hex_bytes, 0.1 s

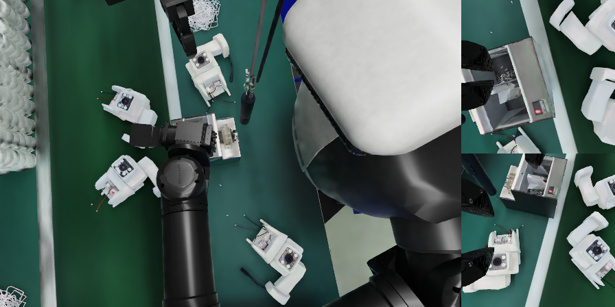R -109 631 371, 4 97 -24, -40 23 88, 45. L -78 740 144, -2 99 14, 11 -13 99, 12. Camera 894, 0 99 17, 100 0 0

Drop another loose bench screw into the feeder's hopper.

80080080080080080082F7EA7D27758087FC7E3DFC
